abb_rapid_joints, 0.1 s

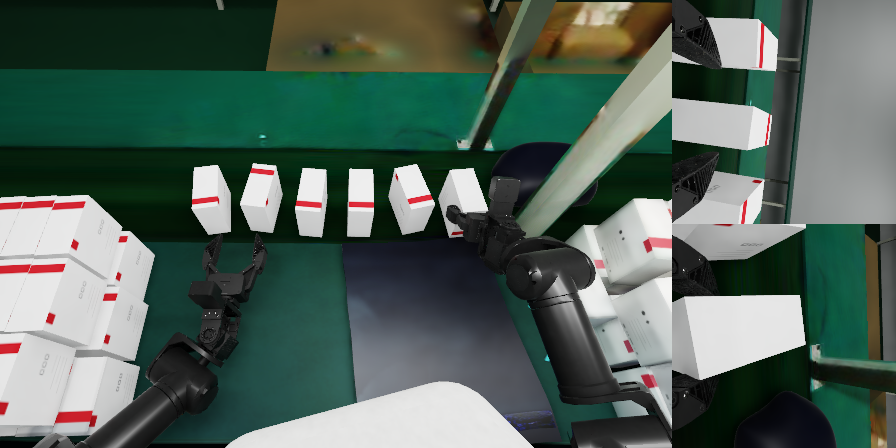R joints -26 -28 15 -87 -46 46 -22, 648 -317 83, 78 -6 -63, -7 -100 1, 64. L joints -9 40 -46 -84 41 -31 30, 553 250 109, 100 -2 -2, -2 -100 8, 83. Camera 152 17 856, 50 0 -87, 1 -100 0
T_ROB_R: MoveAbsJ [-25.7,-28.3,15.2,-86.9,-46.3,46.2,-22.2], vmax, fine, tool0;
T_ROB_R: g_MoveTo 64.0;
T_ROB_L: MoveAbsJ [-8.7,40.3,-46.1,-84.0,40.6,-30.7,29.9], vmax, fine, tool0;
T_ROB_L: g_MoveTo 82.9;

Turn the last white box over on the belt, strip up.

T_ROB_R: MoveAbsJ [-29.8,-29.5,15.0,-89.6,-47.9,51.9,-23.4], vmax, fine, tool0;
T_ROB_R: g_MoveTo 50.5;
T_ROB_L: g_MoveTo 83.5;
